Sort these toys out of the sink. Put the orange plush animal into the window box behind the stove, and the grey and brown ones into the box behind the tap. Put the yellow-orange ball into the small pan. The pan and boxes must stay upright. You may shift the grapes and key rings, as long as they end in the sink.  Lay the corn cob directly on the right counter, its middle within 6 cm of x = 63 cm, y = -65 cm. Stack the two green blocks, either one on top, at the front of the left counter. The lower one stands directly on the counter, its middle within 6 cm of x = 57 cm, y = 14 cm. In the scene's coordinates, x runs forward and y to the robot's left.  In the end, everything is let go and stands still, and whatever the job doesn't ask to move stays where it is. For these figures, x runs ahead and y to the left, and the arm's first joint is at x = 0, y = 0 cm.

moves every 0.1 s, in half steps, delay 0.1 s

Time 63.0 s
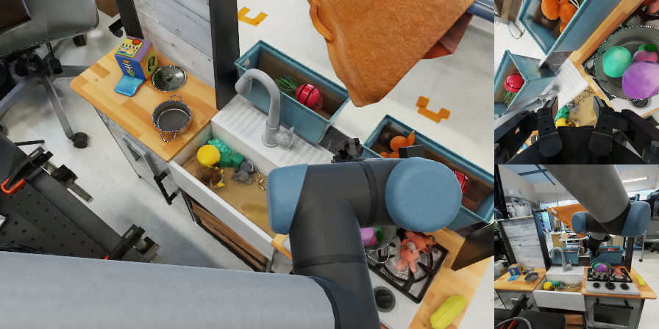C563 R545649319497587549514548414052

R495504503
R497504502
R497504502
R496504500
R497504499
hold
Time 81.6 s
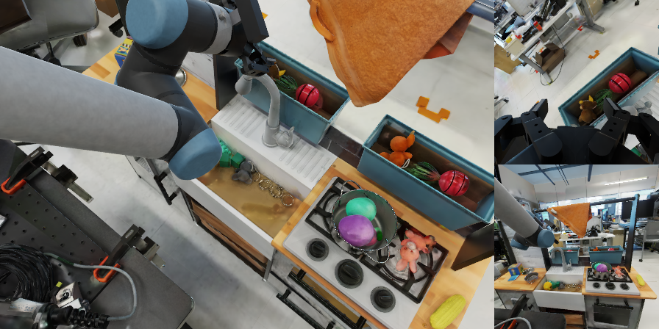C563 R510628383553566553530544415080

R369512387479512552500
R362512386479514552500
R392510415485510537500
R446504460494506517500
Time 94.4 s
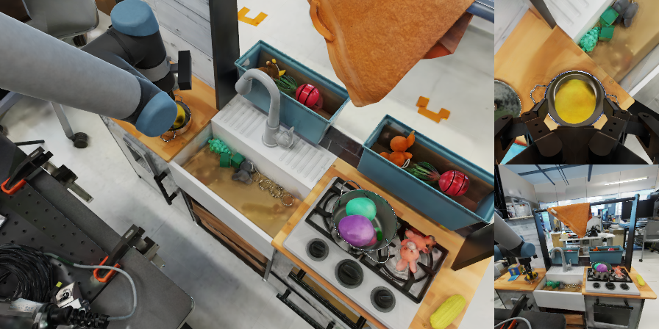C563 R453683380503600500508500400080

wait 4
R500488500
R500476500
R500466500503500501500
R500470500
R502468499504498500500
R504466500504498500500
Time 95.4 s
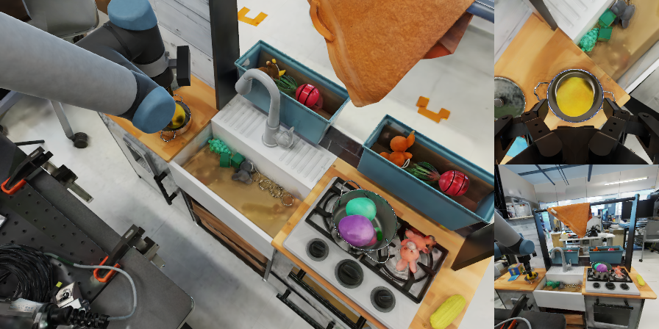C563 R453680379502600501508501400080

R505460497507496500500
R506466499507498500500
R508468498510496501500
R511468498512496500500
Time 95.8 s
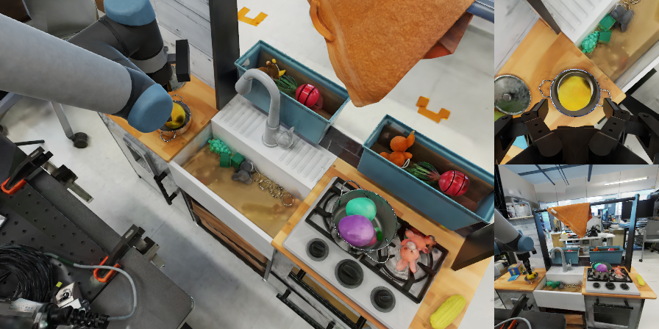C563 R453674379502600505509505401080

R511462496516494500500
R510468497513496499500
R511470496517494502471
R514474496520492502471
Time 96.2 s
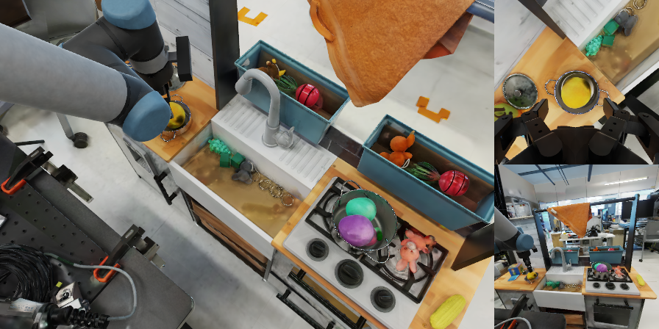C563 R455669378501599513512513402080

R517470493526490501471
R519472493526490501485
R513478495516494500500
R508488498507498500500
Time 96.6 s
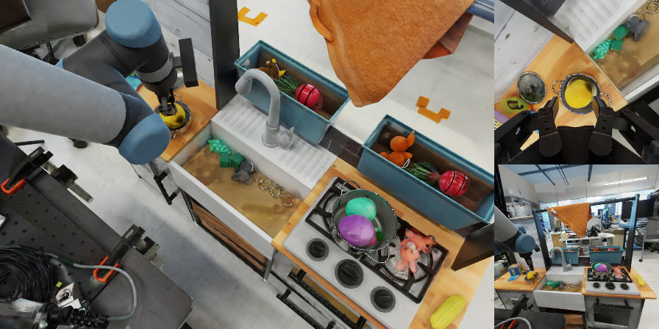C563 R457665377498596527517527405050

R501494502
R501494502
R501494502
R503494501
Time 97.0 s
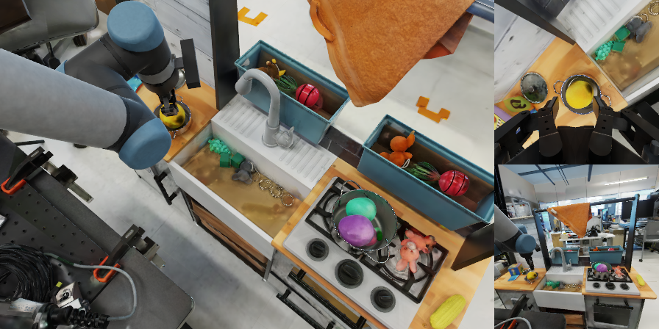C563 R458665377498596528517528406050

hold
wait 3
R503504498499496498500
R515514494500490496500
R530528485499480491500
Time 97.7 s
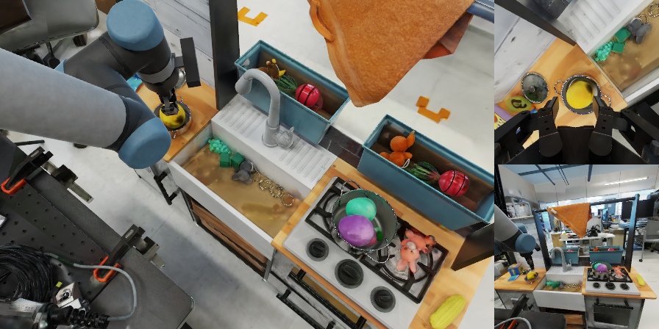C563 R458664377498596528518528406050

R547544477498472489500
R556558469496464486500
R565568464496458486500
R565574457495456484500
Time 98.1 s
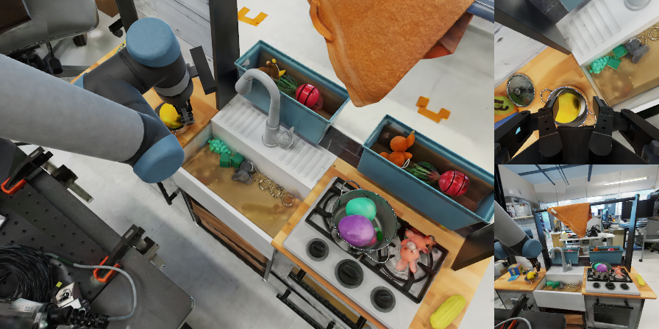C563 R467671373500596527537525411050

R566576454495454484500
R561576453495456484500
R555572456495458487500
R544562460496466489500
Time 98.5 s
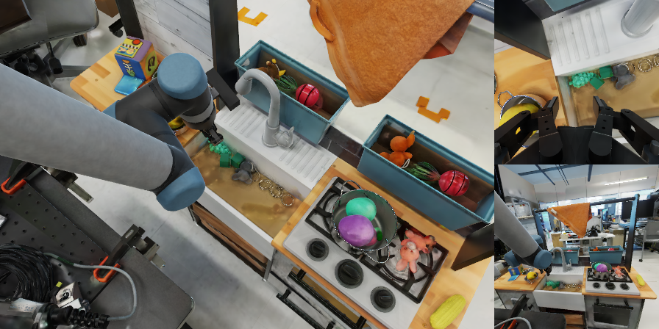C563 R478684365503597526563518425050

R534550466495474491500
R519534477497484495500
R510518489498492497500
R502510496
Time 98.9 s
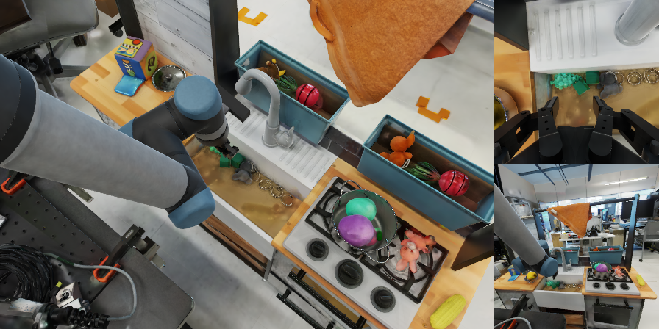C563 R484691360504597524575513435050

R499506498
R496508498
R496508498
R499506498
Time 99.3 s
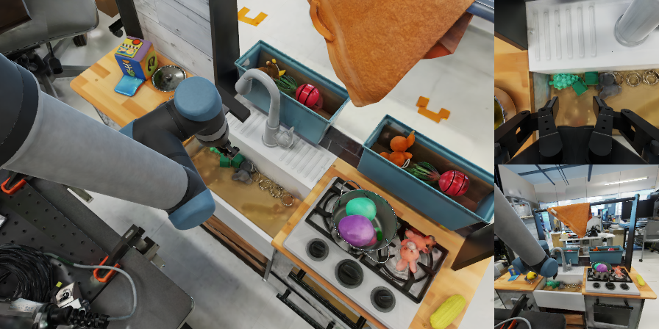C563 R484691360505597524575513435050

R499504498
hold
hold
R499512498494490501500
R501522497487482501500
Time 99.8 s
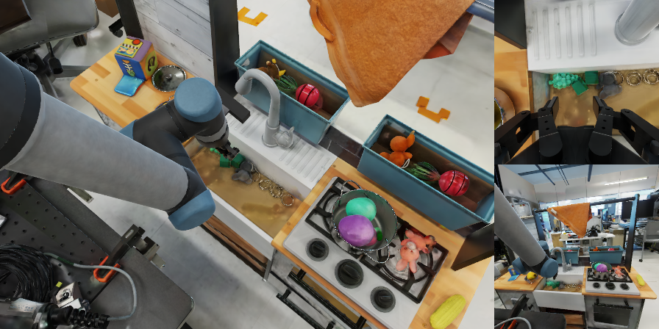C563 R484692359504597524576512436050

R502528496480474502500
R502528496479474500500
R502530499484480500500
R500532500488484500500
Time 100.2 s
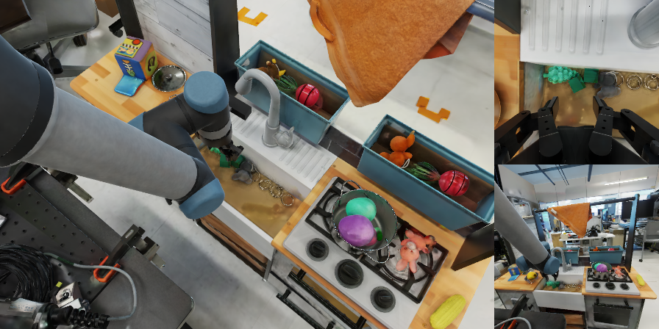C563 R484697359501599513584506446050

R501532502491488501500
R500528500494490501500
R501528502496494500500
R498530501496494500500
